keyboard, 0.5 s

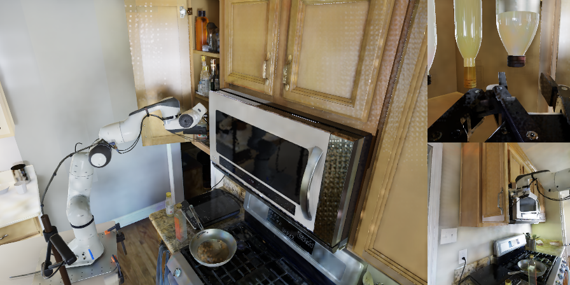R -97 527 1603, 14 21 97, -99 0 14, 44. Camera 1243, -1 41 91, 100 1 0

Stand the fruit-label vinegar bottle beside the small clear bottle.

> d6 f8 w44 e1 x1
